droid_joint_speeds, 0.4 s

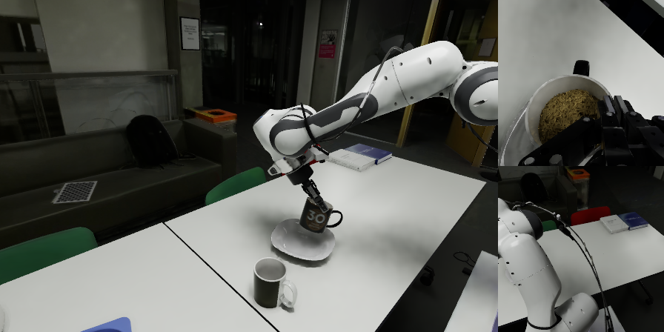R joints 21 39 -4 -82 -9 84 -30, 535 123 178, -52 -35 -78, -71 69 16, 6. Camera 148 823 629, 67 -64 -39, -68 -73 3

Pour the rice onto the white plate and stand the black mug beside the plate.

[0.09, 0.38, 0.14, 0.67, 0.19, -0.20, 0.03, 1.00]
